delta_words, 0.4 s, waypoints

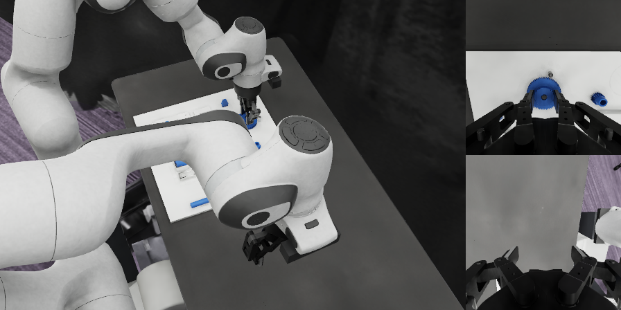R 85 832 399, -2 100 -3, -91 -3 -42, 85. L 39 1100 960, 1 100 1, 36 1 -93, 31. Camera 1140, 0 80 59, 100 0 0

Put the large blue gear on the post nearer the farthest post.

L tipaway 0 open 19
